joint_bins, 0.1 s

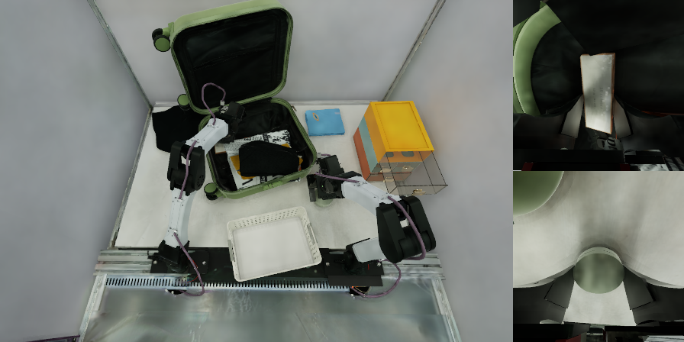R joints 17 82 40 -24 5 9, 258 -227 19, 39 5 -92, 15 -99 1, 76. L joints -21 135 114 -47 -32 -18, 505 200 47, 47 38 -79, 16 -92 -35, 49. Camera -161 2 956, 49 3 -87, 1 -100 -3

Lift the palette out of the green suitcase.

128 128 128 128 128 128 106 128 128 127 128 128 128 22
